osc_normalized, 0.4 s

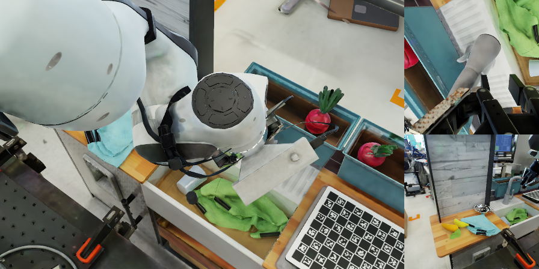R 613 -233 174, 40 4 -92, -85 38 -36, 28. Camera 235 -401 876, 42 32 -85, 60 -80 0

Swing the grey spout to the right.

[0.014, -0.039, -0.002, -0.007, -0.004, 0.001, 0.33]
